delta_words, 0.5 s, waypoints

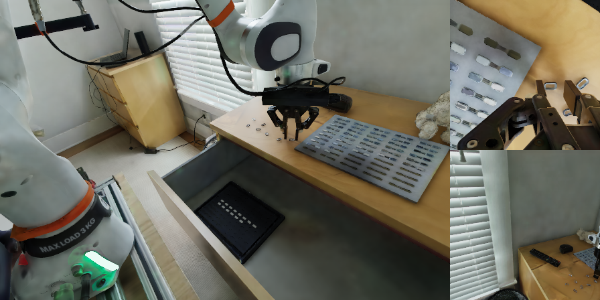R 135 388 538, 0 100 0, -93 0 36, 27. Camera 407, -10 60 79, 99 16 0

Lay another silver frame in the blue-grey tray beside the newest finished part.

R right 2 down 8 near 1 tipaway 0 open 1
